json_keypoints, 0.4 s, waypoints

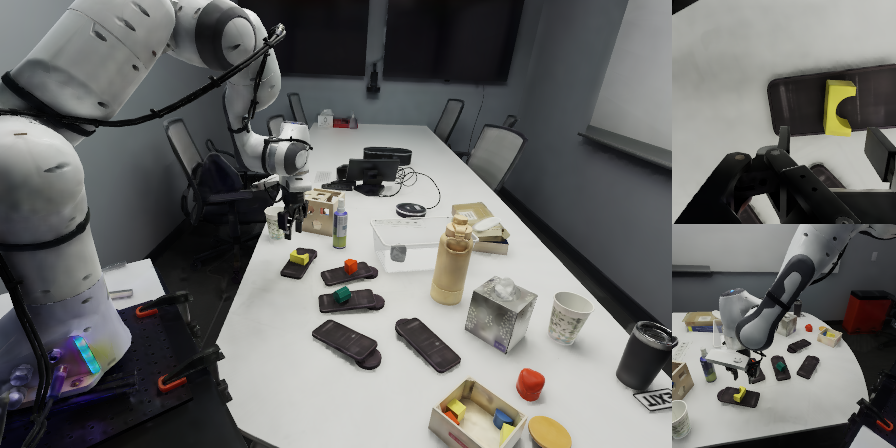R 555 301 134, -2 2 -100, 86 50 -1, 59. Camera 83 -608 653, 52 74 -43, 83 -56 3
{"arm": {"points": [557.5, 298.5, 254.2, 520.5, 281.1, 134.7, 589.0, 321.0, 133.9]}}

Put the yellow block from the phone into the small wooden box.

{"arm": {"points": [575.1, 309.8, 193.5, 538.9, 292.1, 73.6, 609.0, 330.6, 73.4]}}
